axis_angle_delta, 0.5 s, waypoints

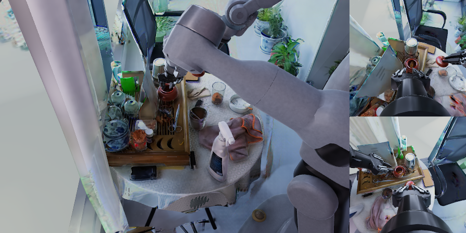R 596 -75 178, 37 21 -91, 50 -87 0, 12. L 633 70 146, 41 -19 -89, -48 -88 -3, 27. Camera -17 713 974, 46 -49 -74, -73 -69 0

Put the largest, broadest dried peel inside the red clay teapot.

right position: 0.0 0.0 0.0; gripper: 0.5
left position: -7.9 6.8 -2.8; rotation: -0.09 -0.26 0.96 33.4; gripper: 3.2
